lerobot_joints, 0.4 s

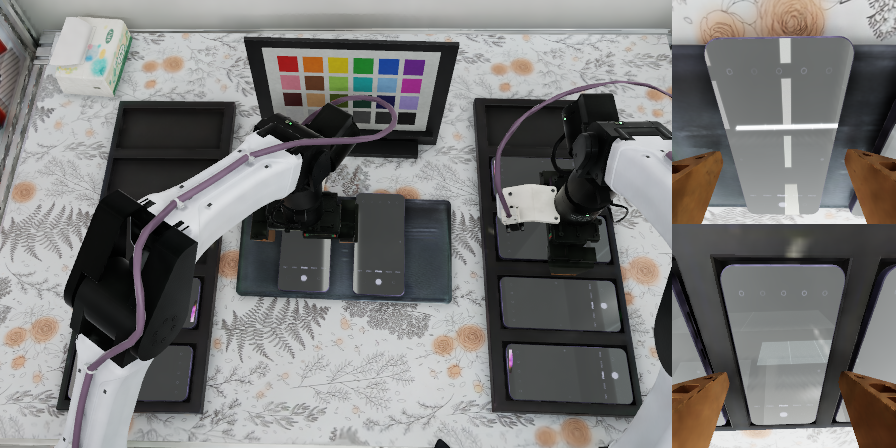R joints 1 113 78 -53 0 -88, 368 -298 40, 3 0 -100, 100 -2 3, 88. L joints -34 130 102 -62 -1 -32, 363 66 27, 0 1 -100, -1 -100 -1, 97. Camera -6 -3 863, 42 3 -91, 2 -100 -2
{"right_j1.pos": 1.3, "right_j2.pos": 112.6, "right_j3.pos": 78.1, "right_j4.pos": -53.3, "right_j5.pos": -0.2, "right_j6.pos": -88.2, "right_grip.pos": 90, "left_j1.pos": -34.0, "left_j2.pos": 129.8, "left_j3.pos": 102.1, "left_j4.pos": -62.0, "left_j5.pos": -1.3, "left_j6.pos": -32.2, "left_grip.pos": 99}

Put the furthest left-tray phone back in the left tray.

{"right_j1.pos": 1.3, "right_j2.pos": 112.6, "right_j3.pos": 78.1, "right_j4.pos": -53.3, "right_j5.pos": -0.2, "right_j6.pos": -88.2, "right_grip.pos": 91, "left_j1.pos": -34.1, "left_j2.pos": 128.8, "left_j3.pos": 102.0, "left_j4.pos": -62.1, "left_j5.pos": -1.4, "left_j6.pos": -32.2, "left_grip.pos": 64}
